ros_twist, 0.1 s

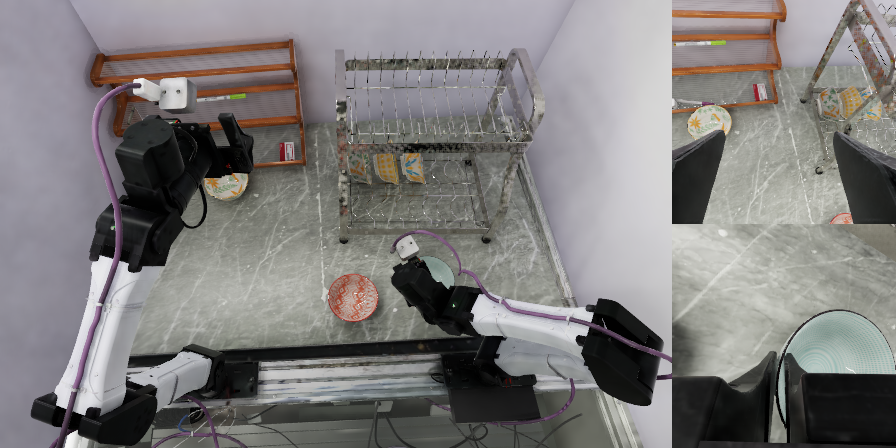R 207 -152 62, 76 15 -63, 37 -90 23, 8. L 319 209 448, 96 -21 -19, -18 -97 17, 90. Camera -162 33 973, 50 -2 -86, -4 -100 -1

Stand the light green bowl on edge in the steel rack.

right_twist: {linear: {x: 0.005, y: 0.010, z: 0.017}, angular: {x: 0.01, y: 0.00, z: -0.02}}
right_gripper: {position: 0.003}
left_twist: {linear: {x: 0.000, y: 0.000, z: 0.000}, angular: {x: 0.00, y: 0.00, z: 0.00}}
left_gripper: {position: 0.090}
